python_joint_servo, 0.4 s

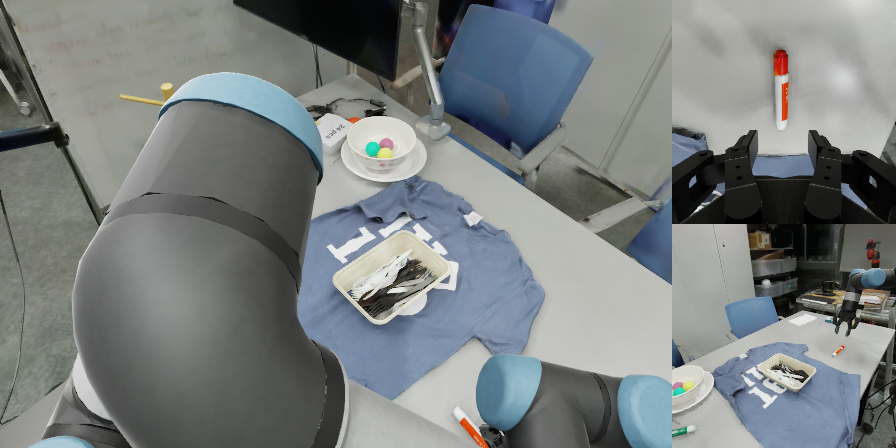R joints -234 -61 105 -119 -74 47, 473 -298 119, 8 37 -92, -97 23 1, 45. Camera 104 -292 874, 49 44 -75, 67 -74 0
arm.servo_j([-4.077, -1.072, 1.836, -2.069, -1.285, 0.828])
arm.gripper.move(0.045)

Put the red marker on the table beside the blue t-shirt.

arm.servo_j([-4.078, -1.074, 1.840, -2.074, -1.284, 0.828])
